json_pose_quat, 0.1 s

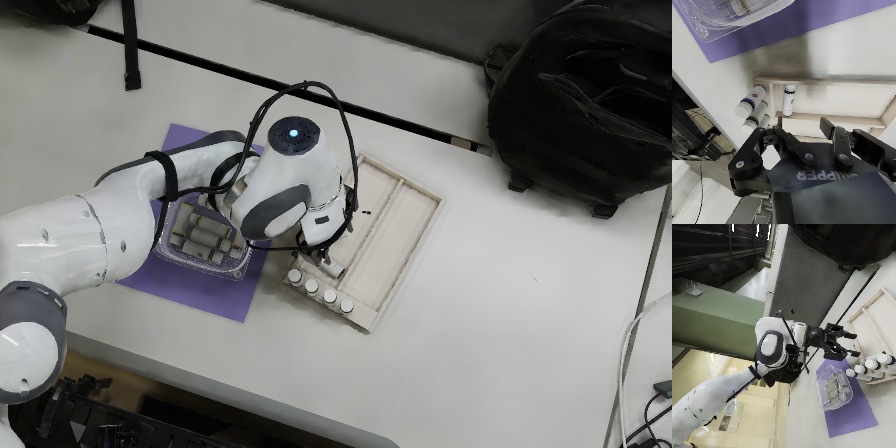R 546 -155 79, -22 -23 -95, 95 -27 -16, 68. Camera 353 -221 1334, 18 6 -98, 29 -96 -1
{"arm": {"position": [0.546, -0.155, 0.079], "rotation": [0.022, 0.781, 0.603, -0.160], "gripper": 0.068}}

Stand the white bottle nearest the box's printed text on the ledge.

{"arm": {"position": [0.543, -0.157, 0.078], "rotation": [0.023, 0.780, 0.603, -0.168]}}
